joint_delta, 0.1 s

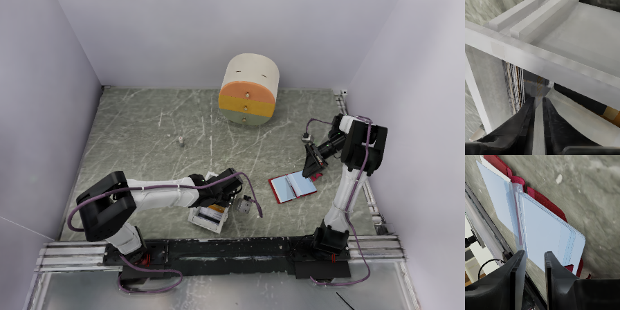R joints -17 134 91 -86 -40 -49, 281 -300 31, -27 76 -59, 16 -57 -80, 19. L joints -63 90 49 -22 -15 53, 213 43 56, 43 -27 -86, -81 30 -50, 6. Camera -175 35 938, 51 -5 -86, -3 -100 4

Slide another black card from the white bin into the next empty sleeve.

R501490498514494503501 L498488489499499496499
